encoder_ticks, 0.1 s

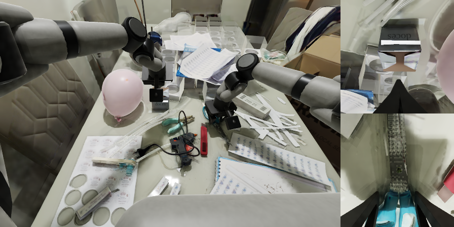R joints -49 28 -48 -74 -72 -71 -51, 519 -125 12, 5 1 -100, -24 97 0, 44. L joints -75 34 -72 -81 -54 -38 -46, 587 100 141, 40 -1 -91, 3 100 0, 0. Torso joints 560. Base. Camera 63 61 525, 70 0 -72, -1 -100 -1
1495,2367,1504,1203,1234,1240,1464,44,1190,2436,1225,1129,1432,1616,1522,0,560,0,0,2048

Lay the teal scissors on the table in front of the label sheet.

1495,2366,1503,1204,1239,1239,1463,57,1190,2436,1225,1129,1432,1616,1522,0,560,0,0,2048
